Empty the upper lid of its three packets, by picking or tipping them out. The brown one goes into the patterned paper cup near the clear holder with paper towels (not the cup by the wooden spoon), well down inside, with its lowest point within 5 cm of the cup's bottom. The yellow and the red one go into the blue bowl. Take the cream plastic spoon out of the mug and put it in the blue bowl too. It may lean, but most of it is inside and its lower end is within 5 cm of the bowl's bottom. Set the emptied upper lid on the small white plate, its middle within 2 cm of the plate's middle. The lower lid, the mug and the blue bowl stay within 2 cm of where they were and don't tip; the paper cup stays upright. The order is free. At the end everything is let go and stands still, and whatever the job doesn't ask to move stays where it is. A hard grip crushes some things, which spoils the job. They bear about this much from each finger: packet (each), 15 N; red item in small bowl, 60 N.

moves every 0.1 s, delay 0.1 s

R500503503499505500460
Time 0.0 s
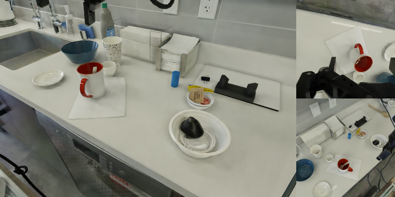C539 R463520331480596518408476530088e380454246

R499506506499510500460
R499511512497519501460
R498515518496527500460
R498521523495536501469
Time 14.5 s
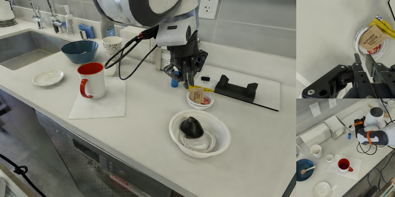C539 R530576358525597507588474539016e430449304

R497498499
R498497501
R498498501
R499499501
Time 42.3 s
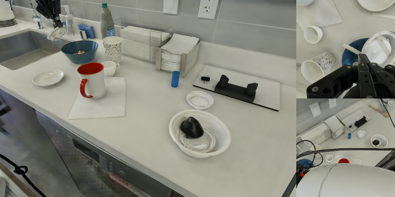C539 R409554429526596491412527540002e402449322

R492579388516511538498
R497568406513511527498
R500548433513510519498
R502522461510508509498
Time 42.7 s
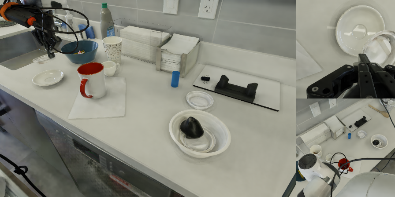C539 R404576404484599504413484547002e400443305

R502506479507505503498
R502498489505504500498
R502496492504504499498
R503497492503504499498
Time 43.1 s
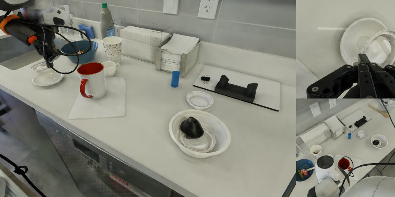C539 R403580398478597509416476548002e399442302

R504499491502504499498
R504500491502503499498
R503499493
R501499496
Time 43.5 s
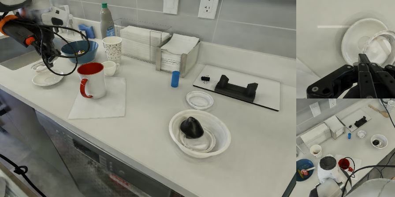C539 R404579397479597512417476550002e398442300

hold
hold
R500501502
R500502502
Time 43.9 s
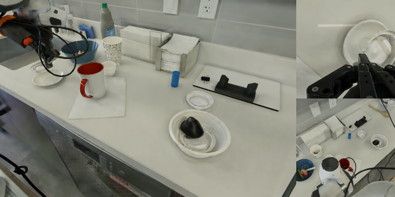C539 R404579396480597513417476550002e397442298

R500502502
R500502502
R500502502
R500502502
R500502502
R500502502
R500501502
R500501502
R500500503
R500499503
R500499503
